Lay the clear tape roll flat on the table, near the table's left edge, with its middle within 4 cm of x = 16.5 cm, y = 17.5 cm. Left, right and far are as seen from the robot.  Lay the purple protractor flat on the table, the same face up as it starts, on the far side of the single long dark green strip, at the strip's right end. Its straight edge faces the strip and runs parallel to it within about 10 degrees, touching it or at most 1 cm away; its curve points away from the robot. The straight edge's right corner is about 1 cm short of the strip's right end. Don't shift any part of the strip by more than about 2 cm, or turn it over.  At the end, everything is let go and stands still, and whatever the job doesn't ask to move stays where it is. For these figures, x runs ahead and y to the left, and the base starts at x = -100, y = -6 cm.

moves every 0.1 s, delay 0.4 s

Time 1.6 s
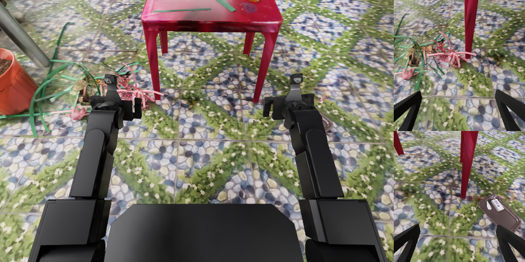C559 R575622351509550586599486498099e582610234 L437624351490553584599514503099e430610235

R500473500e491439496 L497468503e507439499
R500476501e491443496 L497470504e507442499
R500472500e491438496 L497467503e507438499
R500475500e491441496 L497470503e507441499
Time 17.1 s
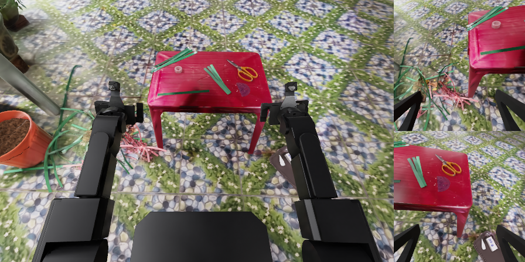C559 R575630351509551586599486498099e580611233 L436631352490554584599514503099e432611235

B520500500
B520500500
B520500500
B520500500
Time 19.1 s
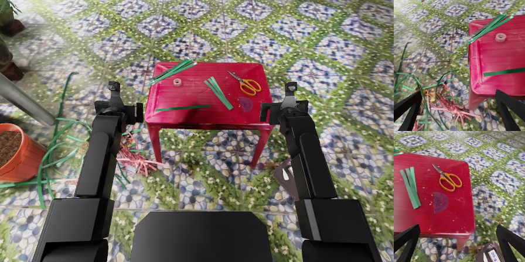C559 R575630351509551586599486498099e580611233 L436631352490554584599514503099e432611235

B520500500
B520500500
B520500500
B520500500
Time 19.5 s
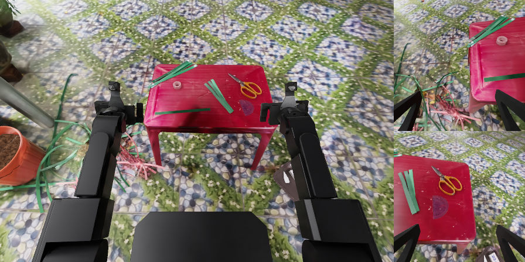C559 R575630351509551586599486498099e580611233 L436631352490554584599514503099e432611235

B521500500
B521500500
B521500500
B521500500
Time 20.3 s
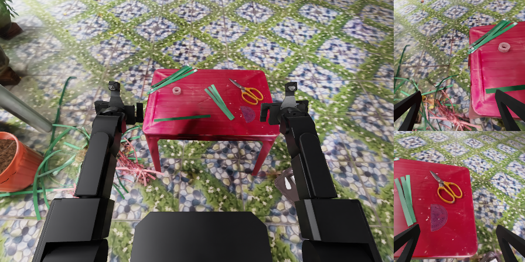C559 R575630351509551586599486498099e580611233 L436631352490554584599514503099e432611235

B520500500
B520500500
B520500500
B521500500
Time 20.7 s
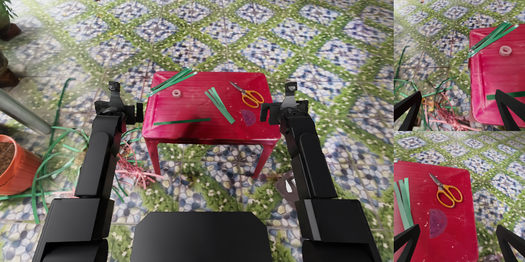C559 R575630351509551586599486498099e580611233 L436631352490554584599514503099e432611235

B521500500
B521500500
B521500500
B520500500
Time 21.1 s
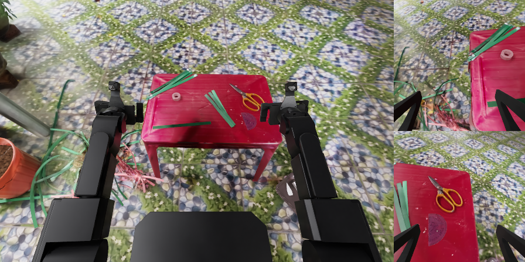C559 R575630351509551586599486498099e580611233 L436631352490554584599514503099e432611235

B520500500
B520500500
B520500500
B520500500
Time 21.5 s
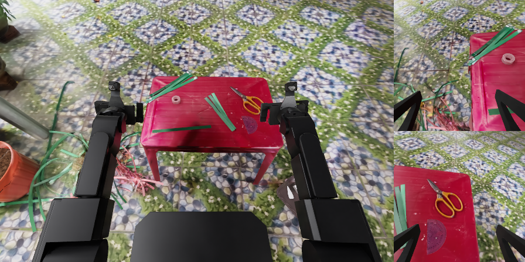C559 R575630351509551586599486498099e580611233 L436631352490554584599514503099e432611235

B521500500
B521500500
B521500500
B521500500
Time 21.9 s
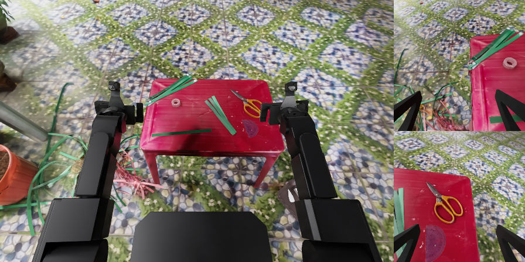C559 R575630351509551586599486498099e580611233 L436631352490554584599514503099e432611235

B520500500
B520500500
B520500500
B520500500
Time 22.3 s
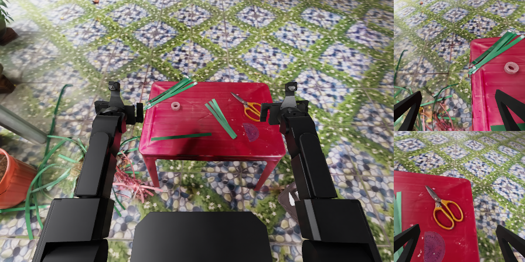C559 R575630351509551586599486498099e580611233 L436631352490554584599514503099e432611234

B520500500
B520500500
B521500500
B521500500
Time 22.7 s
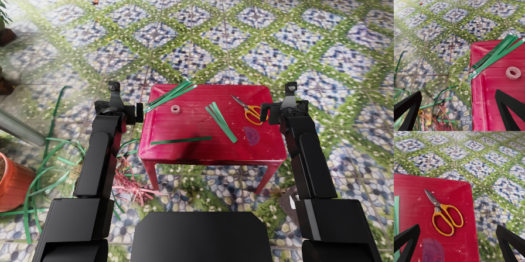C559 R575630351509551586599486498099e580611233 L436631352490554584599514503099e432611235

B521500500
B521500500
B520500500
B520500500
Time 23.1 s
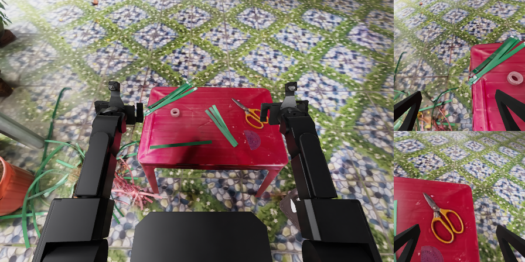C559 R575630351509551586599486498099e580611233 L436631352490554584599514503099e432611235

B520500500
B520500500
B520500500
B521500500
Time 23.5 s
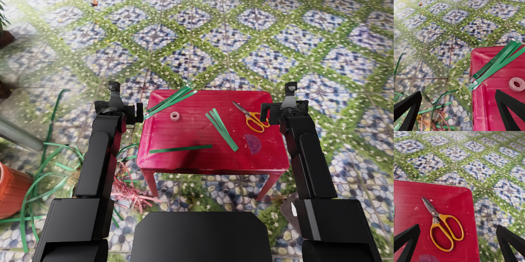C559 R575630351509551586599486498099e580611233 L436631352490554584599514503099e432611235

B521500500
B521500500
B521500500
B520500500
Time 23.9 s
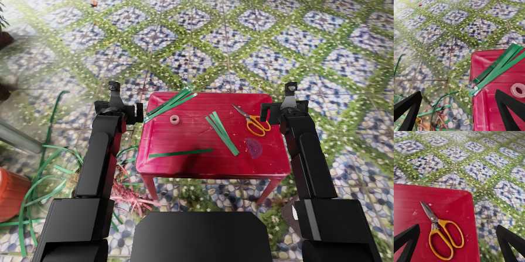C559 R575630351509551586599486498099e580611233 L436631352490554584599514503099e432611235

B520500500
B515500500
B510500500
B506500500
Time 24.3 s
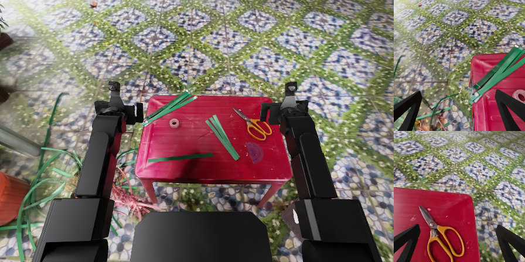C559 R575630351509551586599486498099e580611233 L436631352490554584599514503099e432611234

hold
hold
hold
hold
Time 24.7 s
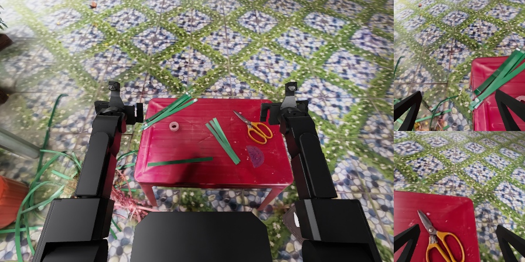C559 R575630351509551586599486498099e580611233 L436631352490554584599514503099e432611234

L507505500496501500500
L515511501493502499500
L534521505486504497488
L549531508479506496488
L563535512477508495483
L564539510475508495491
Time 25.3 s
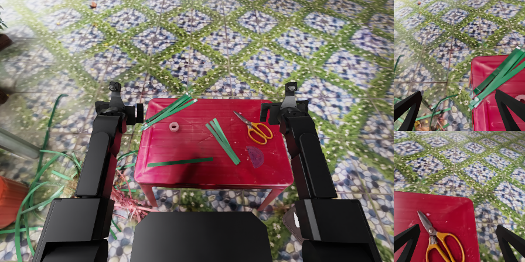C559 R575630351509551586599486498099e580611233 L437633351490556582599514502099e432610236

L554537507473508496484
L548533506472508495490
L535524507484504496494
L528519506495501498500
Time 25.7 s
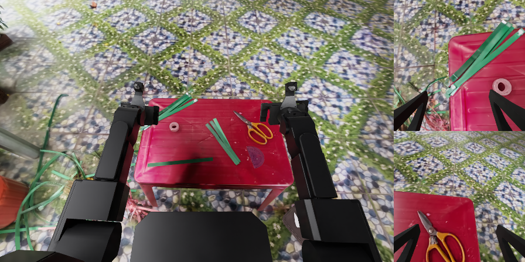C559 R575630351509551586599486498099e580611233 L454645353499578562599508491079e438610246

L524523497
L523526496
L518518499
L515510502
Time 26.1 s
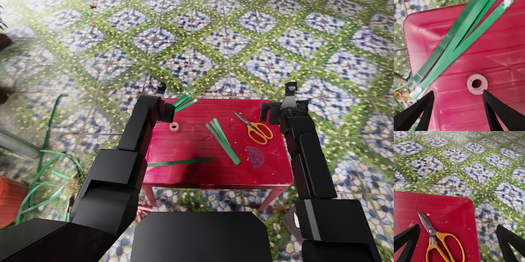C559 R575630351509551586599486498099e580611233 L468656356506592539598501483066e445606261

L510501504e501495508
L509498503e500496506
L507497503
L500497504
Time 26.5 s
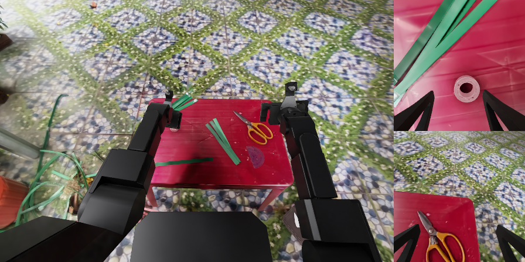C559 R575630351509551586599486498099e580611233 L474665354507593536598500483066e449606262

L499497504
L500497504
L500497503
L500498501
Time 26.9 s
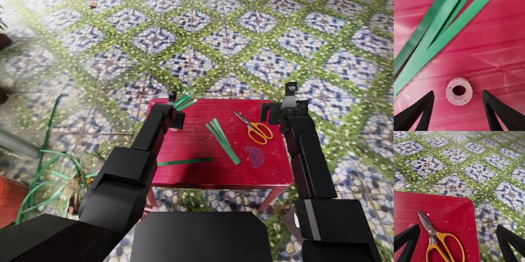C559 R575630351509551586599486498099e580611233 L477666354507593536598499482066e449605264

hold
hold
L500506499
L501511498
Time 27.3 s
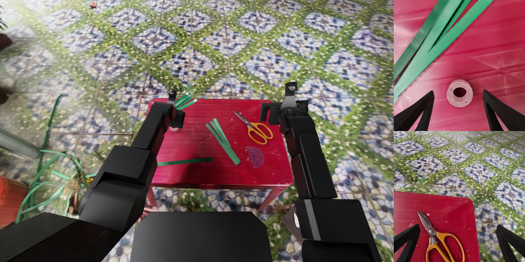C559 R575630351509551586599486498099e580611233 L477665355507593537598500482066e449605264

L500511496
L501509496
L502507498
L502508498
L503507498
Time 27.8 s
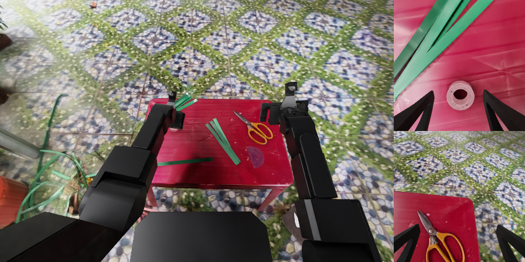C559 R575630351509551586599486498099e580611233 L476667355507593537598500482066e449605264

L503505499
L503505499e496497504
L503505499e496497504
L501503499
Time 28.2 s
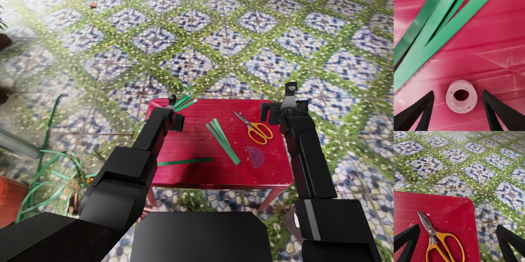C559 R575630351509551586599486498099e580611233 L476671354507593537598500482066e449605265

L497502499
L497500500
L497500500
L497499500
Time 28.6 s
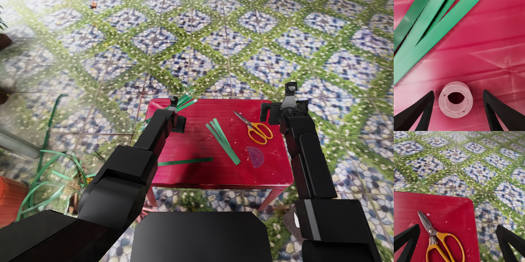C559 R575630351509551586599486498099e580611233 L478673354508593537598499482066e449604266

L497499500
L498499500
hold
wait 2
L500499500500500501495
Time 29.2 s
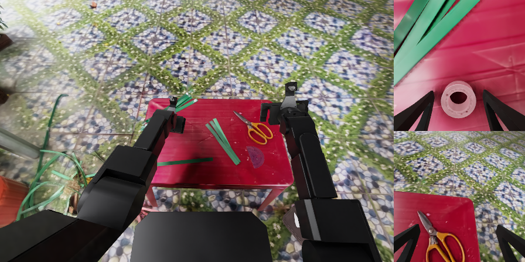C559 R575630351509551586599486498099e580611233 L477673353507593536598499482066e448604266

L500500500500500501495
L501500500500501500490
L501499500500501500490
L500499500500500500490
L500499501500500500490
L500499500500500500490
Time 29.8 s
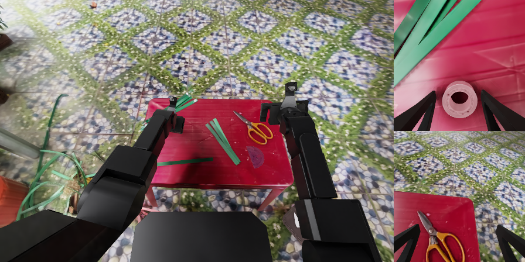C559 R575630351509551586599486498099e580611233 L476673353507593537598500482059e448604266

L500499500500500500490
L500499501501500500492
L500499500500500500495
L500499500500500500495
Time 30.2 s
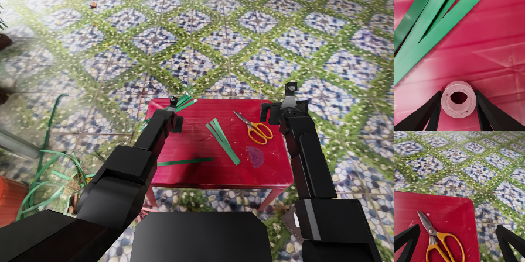C559 R575630351509551586599486498099e580611233 L477673353507593537598500481043e448604266

L500494500500500500505
L500489500
L500481501
L501478500
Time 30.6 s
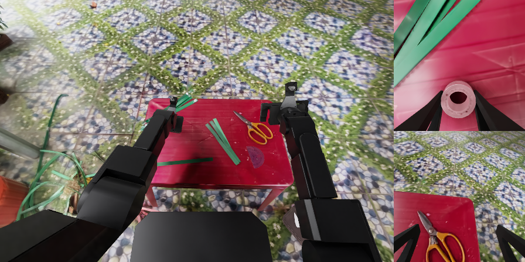C559 R575630351509551586599486498099e580611233 L477673354507593537598500481040e448604266

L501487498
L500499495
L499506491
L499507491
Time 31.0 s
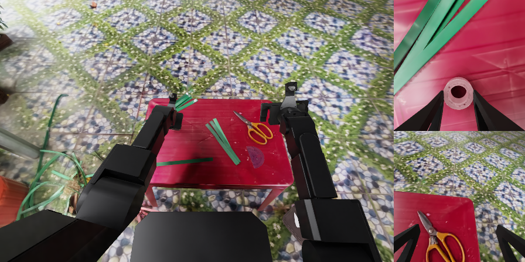C559 R575630351509551586599486498099e580611233 L476668355507593536598500482037e448604266

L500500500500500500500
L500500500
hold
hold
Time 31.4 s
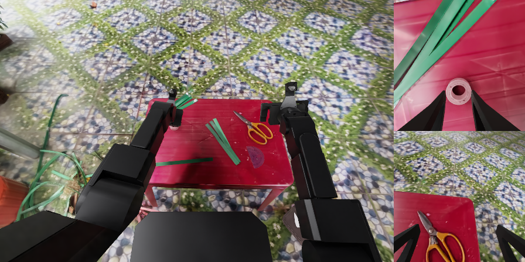C559 R575630351509551586599486498099e580611233 L477664356507592538598500481034e447604265

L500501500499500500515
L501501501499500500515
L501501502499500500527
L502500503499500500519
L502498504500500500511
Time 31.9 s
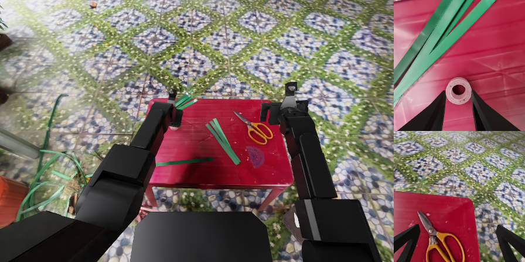C559 R575630351509551586599486498099e580611233 L477665356507592538598500481037e447604265

L503497504
L503497503
L503497503
L503497503
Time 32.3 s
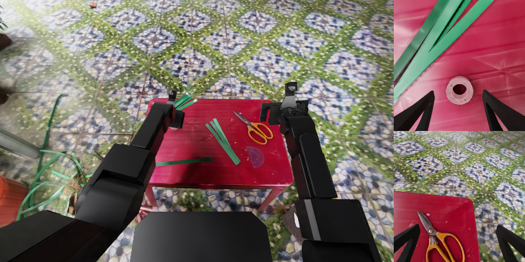C559 R575630351509551586599486498099e580611233 L476666355506593537598500482065e447604265

L503497502
L502498501
L502499500
L502499500
L502499500
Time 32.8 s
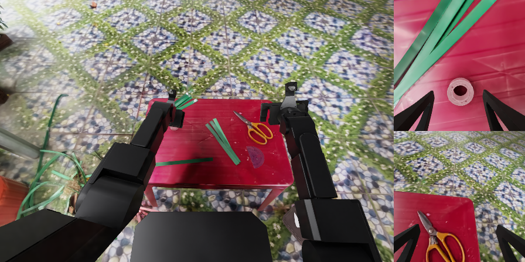C559 R575630351509551586599486498099e580611233 L476665356506593537598501482065e447604266

L502499500
L502499500
L502499500
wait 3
L500505499
L500511498
L500510497
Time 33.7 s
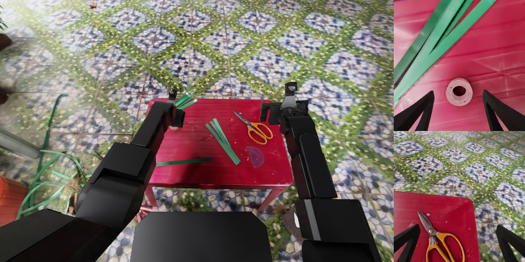C559 R575630351509551586599486498099e580611233 L476665356507593537598500482065e448604266

L499509496
L500507498
L500508497
L500508497
L500506498
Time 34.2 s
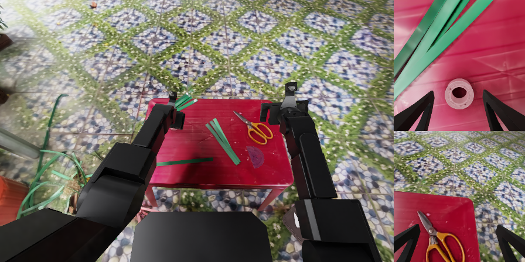C559 R575630351509551586599486498099e580611233 L476668356506593537598500482065e448604266

L500506499
L500506499
L500504499
L500502498e495498502
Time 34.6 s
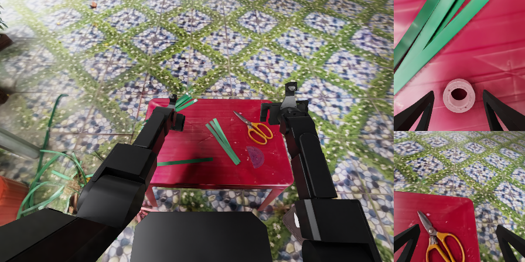C559 R575630351509551586599486498099e580611233 L476671355506593537598500482065e448604267

Le495498502
hold
L492499501
L492499501
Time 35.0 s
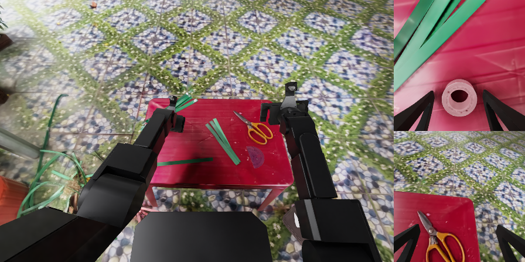C559 R575630351509551586599486498099e580611233 L477673355506593537598500482065e448603267

L492499501
L494499501
L496499500
L498499500
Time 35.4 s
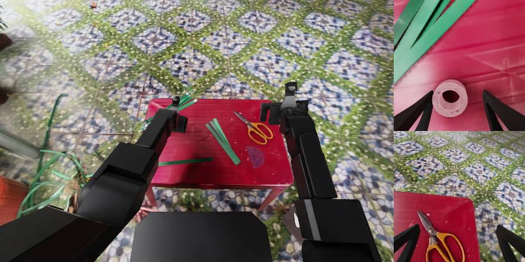C559 R575630351509551586599486498099e580611233 L479673354507593536598500480065e448603268

hold
hold
hold
hold
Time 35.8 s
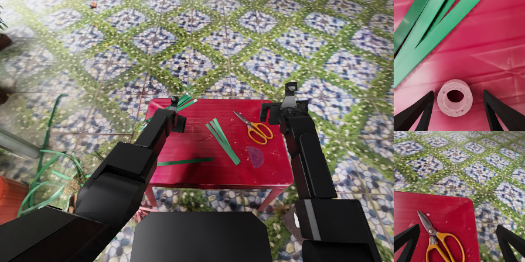C559 R575630351509551586599486498099e580611233 L477673354507593536598500481066e448603268

L499500499500500500495
L500500499500500500495
L500501499500500500490
L501500499500500500490
L501500499499500500490
L501500499500500499490
L501500500500500499490
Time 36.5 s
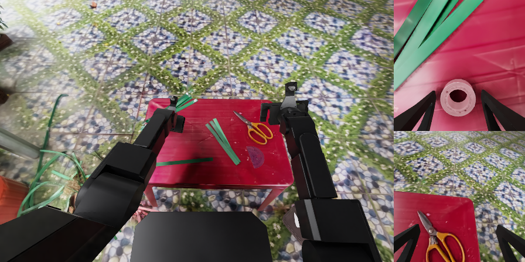C559 R575630351509551586599486498099e580611233 L477673355506593537598501481060e447603268

L501500499500500500490
L501500499500500500492
L501500499500500500495
L501499500500500500495
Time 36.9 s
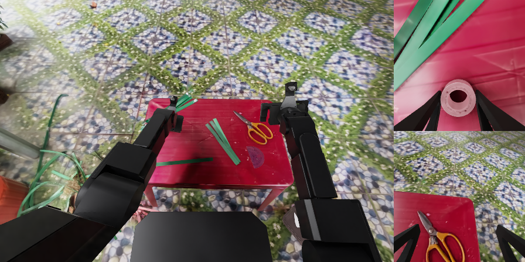C559 R575630351509551586599486498099e580611233 L477673355507593537598500481043e447603268

L501494500500500500505
L501488500
L501480501
L499478500
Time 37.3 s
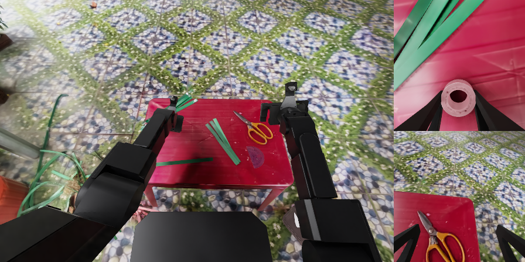C559 R575630351509551586599486498099e580611233 L477673355507593537598500481040e447603268

L498487499
L498495499
L499501497
L498502497
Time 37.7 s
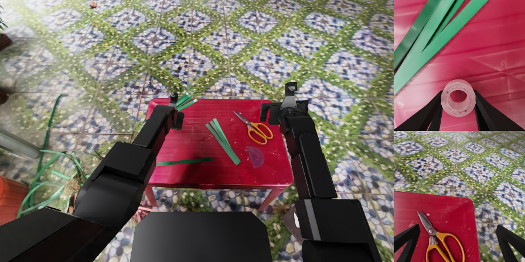C559 R575630351509551586599486498099e580611233 L477668355507593536598500481040e447603267

L499502496
L498502496
L499502497
hold
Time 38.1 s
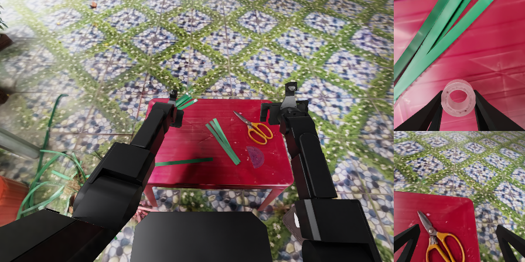C559 R575630351509551586599486498099e580611233 L477666356507592537598500481040e446604266

hold
hold
hold
L491499494
L483498487
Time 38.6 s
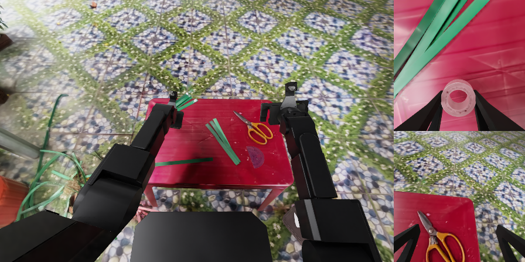C559 R575630351509551586599486498099e580611233 L477666355507593537598500481040e446604265

L467499473
L458500464
L455499461
L457497464
L473501477
L486509486
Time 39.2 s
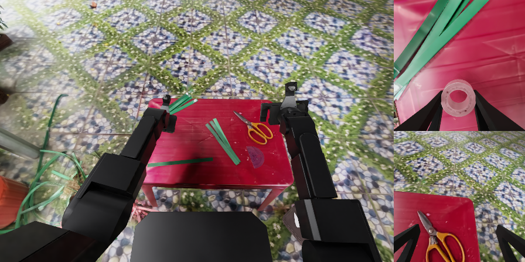C559 R575630351509551586599486498099e580611233 L468667348506593537598501481040e440606258

L499512494
L503513495
L502512494
L503510495
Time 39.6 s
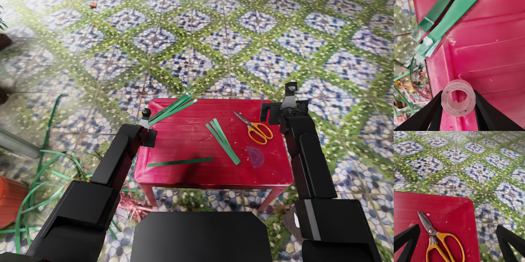C559 R575630351509551586599486498099e580611233 L452668335505593537598502482040e429608243

L504506496
L505505496
L505503497
L505503497
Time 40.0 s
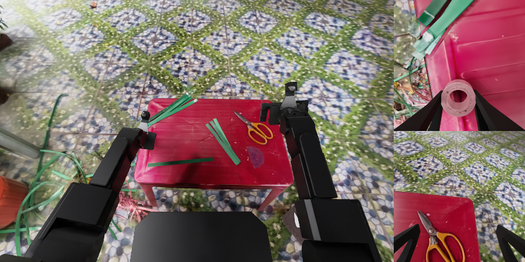C559 R575630351509551586599486498099e580611233 L451671334506592538598502482040e428608242

L505503497
L505503498
L504503498
L503502499
L503500500
L503499500
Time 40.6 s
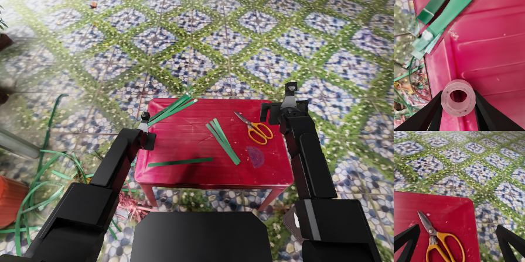C559 R575630351509551586599486498099e580611233 L451672334506592538598501482040e428608242

L503499500
L503499500
L503499500
L502499500
L502499500
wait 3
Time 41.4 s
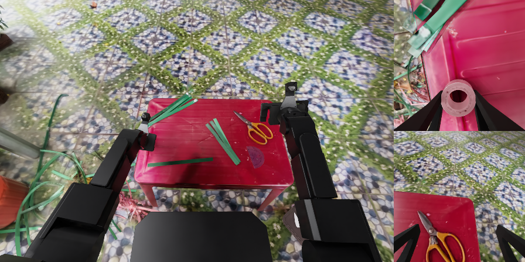C559 R575630351509551586599486498099e580611233 L452673334506593537598501482040e428608242

hold
R498504497496500500500 L500499500500500500521
R497508493492499500500 L500499500500500500521
R493515485485497500500 L500499500500500500515
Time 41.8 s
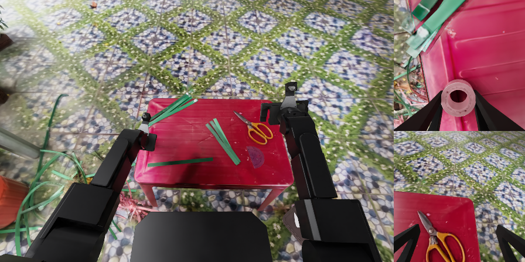C559 R575630351509551586599486498099e580611233 L452673333506593537598500482040e428608243

R491521478478496500500
R489525475475496501493
R490525475475496501493
R491526475474495500492 L499495500
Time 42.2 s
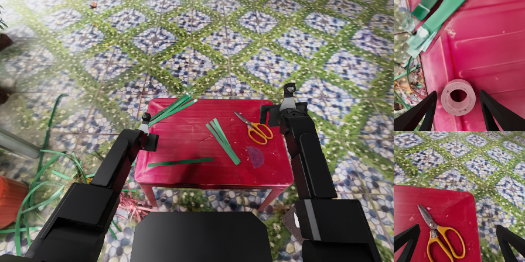C559 R575634349509559580599486500099e580611233 L452673333506593537598500482059e428608243

R492527476473495500500 L499490500
R493527478473496500494 L499477501
R493527478473496500500 L497466503
R494521484475496500495 L487457507505500500500
